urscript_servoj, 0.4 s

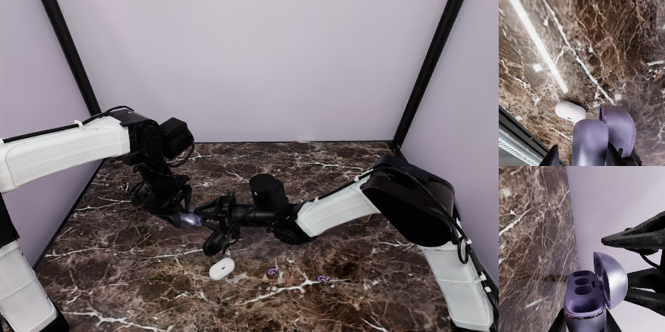R joints 62 127 73 42 -24 -92, 266 137 122, 16 97 -18, 9 17 98, 27. L joints -36 98 85 -72 12 -109, 242 178 144, -7 -22 -97, 95 -31 0, 38. Camera -179 13 651, 77 0 -64, 0 -100 -1
servoj([1.0735, 2.2146, 1.2672, 0.7374, -0.4114, -1.6006]) # right
rq_move(182) # right
servoj([-0.6336, 1.7101, 1.4781, -1.2647, 0.2127, -1.8955]) # left
rq_move(153) # left

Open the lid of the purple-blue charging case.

servoj([1.0733, 2.2163, 1.2668, 0.7448, -0.4391, -1.5937]) # right
rq_move(255) # right
servoj([-0.6279, 1.7093, 1.5274, -1.3260, 0.1988, -1.8551]) # left
rq_move(155) # left
